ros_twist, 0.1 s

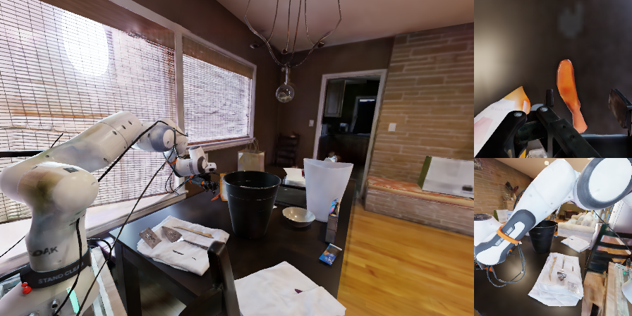R 753 360 59, 39 6 -92, -14 99 0, 61. Camera 8 -625 549, 69 69 -20, 71 -70 3

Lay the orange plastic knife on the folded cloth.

twist: {linear: {x: 0.061, y: 0.021, z: -0.035}, angular: {x: 0.03, y: -0.31, z: 0.01}}
gripper: {position: 0.066}
